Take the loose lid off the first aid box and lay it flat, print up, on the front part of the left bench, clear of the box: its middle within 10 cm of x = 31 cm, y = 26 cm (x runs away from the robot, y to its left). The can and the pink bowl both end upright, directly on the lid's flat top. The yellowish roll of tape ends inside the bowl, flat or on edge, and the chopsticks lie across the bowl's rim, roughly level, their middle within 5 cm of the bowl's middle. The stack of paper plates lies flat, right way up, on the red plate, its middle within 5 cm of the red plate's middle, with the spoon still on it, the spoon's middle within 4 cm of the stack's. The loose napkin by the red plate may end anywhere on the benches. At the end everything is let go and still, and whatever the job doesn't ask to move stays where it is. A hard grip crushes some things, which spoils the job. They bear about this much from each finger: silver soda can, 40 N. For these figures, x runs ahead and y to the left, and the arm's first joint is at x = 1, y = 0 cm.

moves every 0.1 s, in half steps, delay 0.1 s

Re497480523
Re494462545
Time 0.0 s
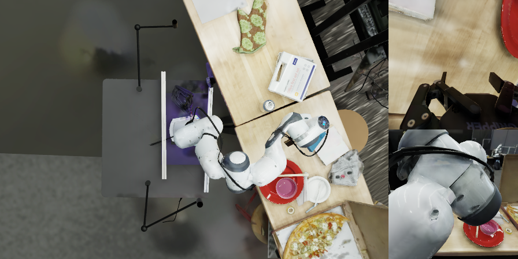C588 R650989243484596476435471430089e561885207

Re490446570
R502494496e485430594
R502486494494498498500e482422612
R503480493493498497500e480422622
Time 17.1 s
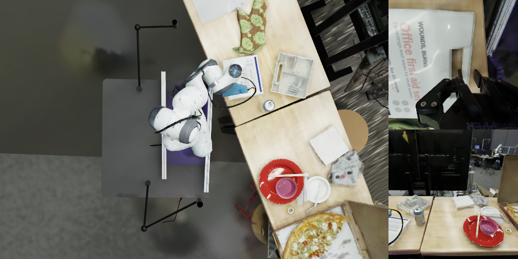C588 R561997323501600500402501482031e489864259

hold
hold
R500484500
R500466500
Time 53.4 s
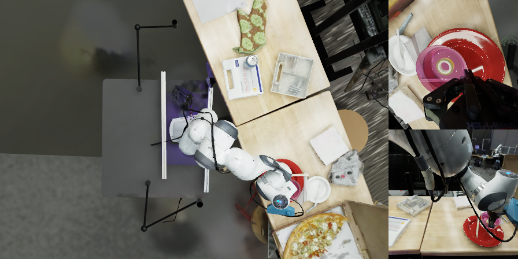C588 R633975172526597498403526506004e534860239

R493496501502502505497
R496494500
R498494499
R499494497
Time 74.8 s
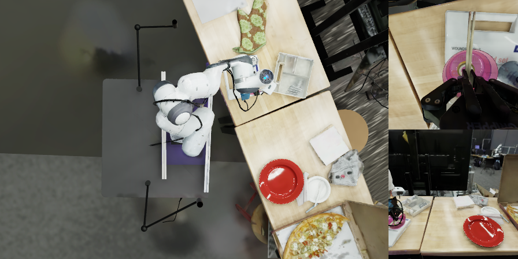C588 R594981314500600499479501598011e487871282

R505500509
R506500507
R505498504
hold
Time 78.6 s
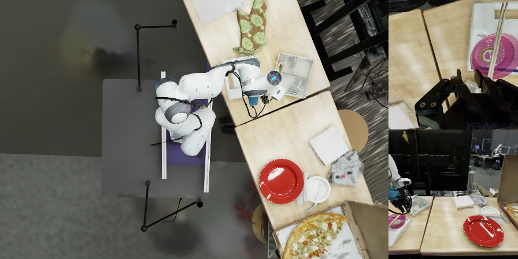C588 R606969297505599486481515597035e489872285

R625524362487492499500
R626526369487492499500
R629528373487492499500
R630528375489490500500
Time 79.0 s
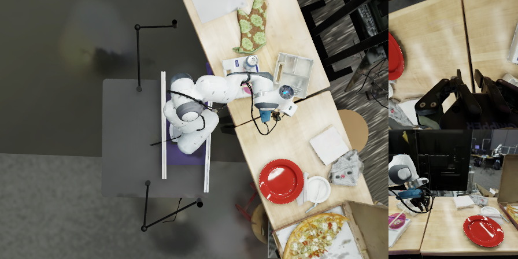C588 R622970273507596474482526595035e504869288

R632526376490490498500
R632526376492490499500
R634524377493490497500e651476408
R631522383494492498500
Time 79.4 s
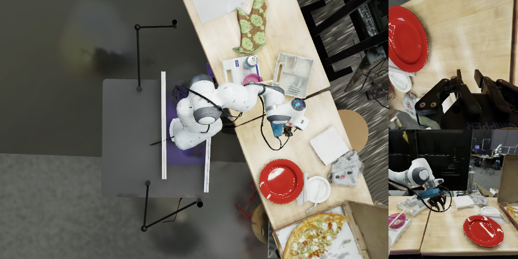C588 R638973250507593463481538591035e523866284

R603516427500494496500
R604512432501494492500
R580504461503494493500
R593506436497494492500
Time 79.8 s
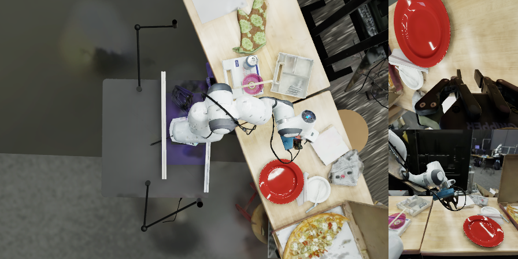C588 R651976233507591459479542588035e540865276

R606506411492494492500
R624508379486492492500
R632510361482492492500
R632516361481492494500
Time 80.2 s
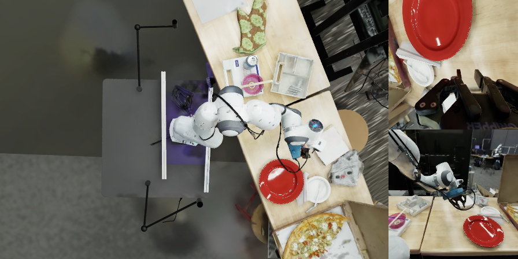C588 R663976219510589456481546587035e552869274

R634520366480492496500
R620530389482492497500
R609536405486492496500
R584536436491492496500
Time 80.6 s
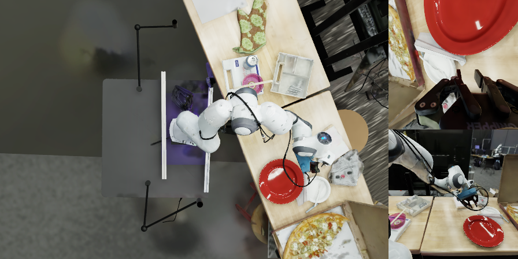C588 R676979199511585448480553582035e568879274

R568532460496492494500
R552518481499492493500
R544504495501492492500e522524501
R539496501503492493500
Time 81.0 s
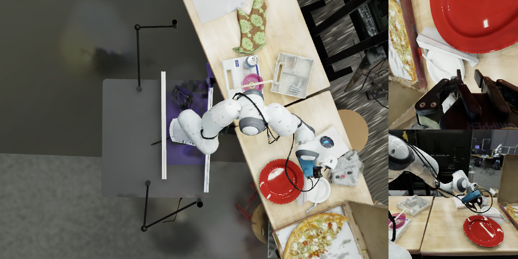C588 R681985192510582444480557580035e576886274

R538490503503492493500
R534488502503494493500
R533488499503494493500
R528492497502496494500
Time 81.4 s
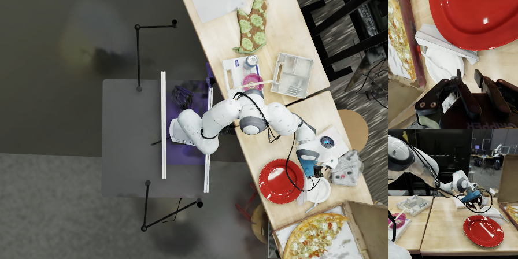C588 R683985192512583445479556580035e577887274

R518496495
R510500498
R504504502
R500504504
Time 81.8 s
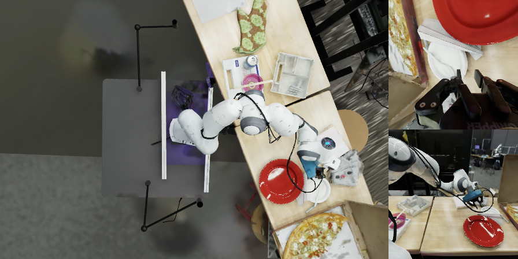C588 R686983191514583446479556580035e577888274

R500502504
hold
hold
hold
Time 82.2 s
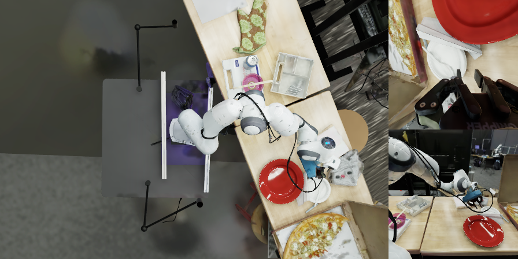C588 R686984192514583446479556580035e578888274

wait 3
R501510494
R503520488
R505532478
R509542469
R512544466
R512544466
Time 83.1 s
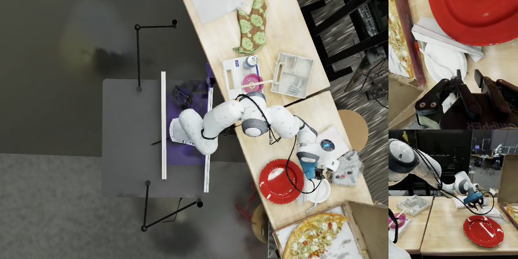C588 R686988189514584447480555581035e580890272

R513534475
R512526481
R511514490e513524510
R509506495e510518513
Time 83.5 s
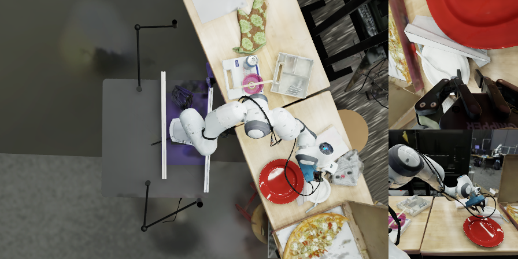C588 R687994186514584447480555581035e583893270

R508500497
R506496496
R502494494
R502494494
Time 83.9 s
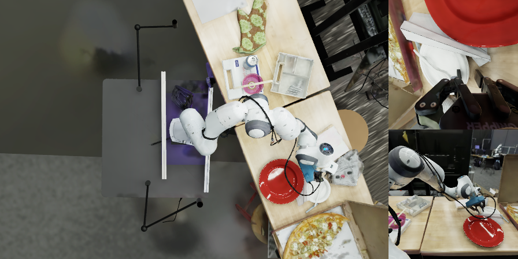C588 R688995186514584448480554582035e584894271

R500496496
R501496498
hold
hold
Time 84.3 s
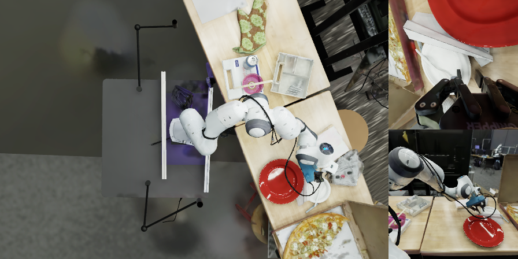C588 R688994185514583446479556581035e584895271

R498498499500500500466
R498498499500500500466
R498500499500500500469
R497500501500500500478
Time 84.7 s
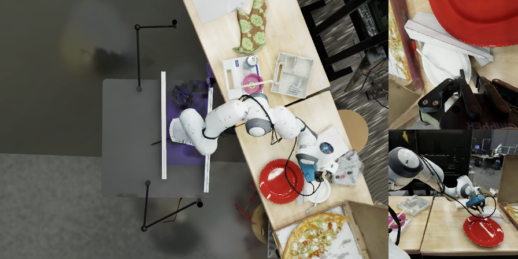C588 R688994185514583446479556580020e584895272

R499502502500500500483
R499502502500500500484
R497502501500500500484
hold
R497490501
R497476501
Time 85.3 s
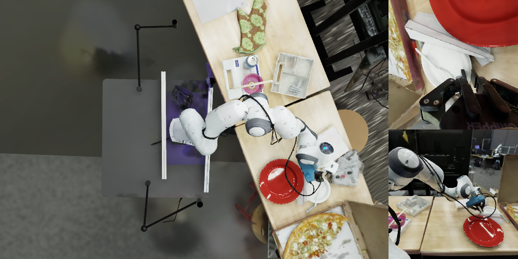C588 R688994185514583446479556580017e584895272

R497464501
R497454503
R498448506
R497446507
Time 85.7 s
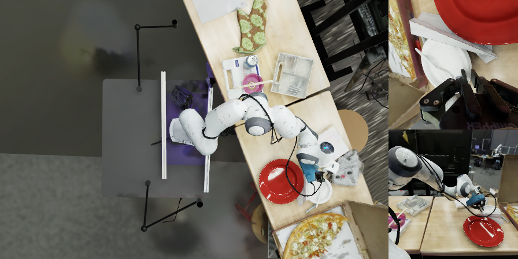C588 R689990185516582444480558579017e583895273

R500438511505500504490e481474503
R503432514505502504490e482476501
R506428516507502505490
R509430519507502505490
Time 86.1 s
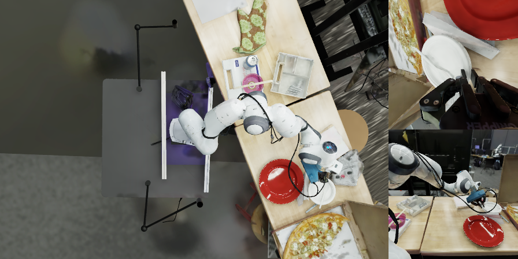C588 R691982185517581444479559578017e581893274

R506442516507502505490
R502452512507502505490
R497470507505502504490
R491482505504502506490
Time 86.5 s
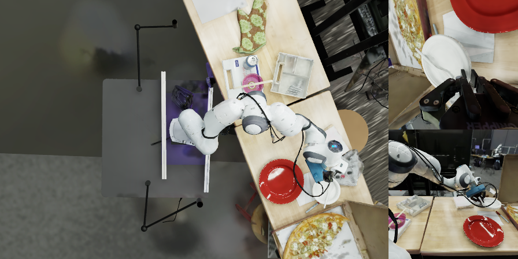C588 R693975188517581445479558579017e580891274

R488488503504502506490
R488490502504502506490
R488490502504502506490
R489490500504502506490
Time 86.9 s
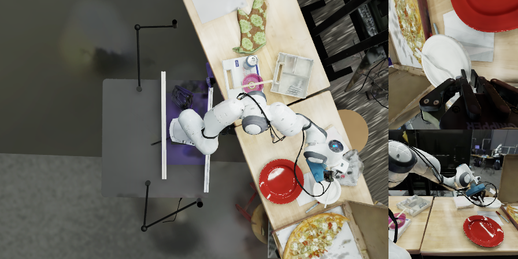C588 R693974188517582445479558579017e580891274

R491490500
R494492499
R496494498
R497498497
